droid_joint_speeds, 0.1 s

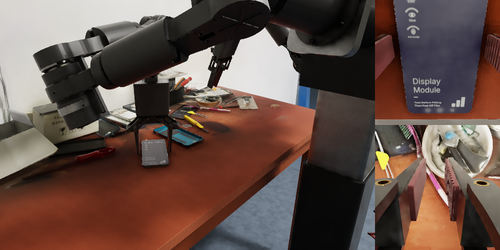R joints -57 109 96 -114 -16 120 16, 475 -137 113, 35 0 -94, 0 -100 0, 19. L joints 37 58 -36 -104 -65 92 -41, 384 264 7, 0 -1 -100, -65 -76 0, 84. Camera -282 869 478, 61 -69 -40, -75 -66 0

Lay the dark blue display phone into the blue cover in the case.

[0.00, 0.00, 0.00, 0.00, 0.00, 0.00, 0.00, 0.76, 0.00, 0.00, 0.00, 0.00, 0.00, 0.00, 0.00, 0.09]
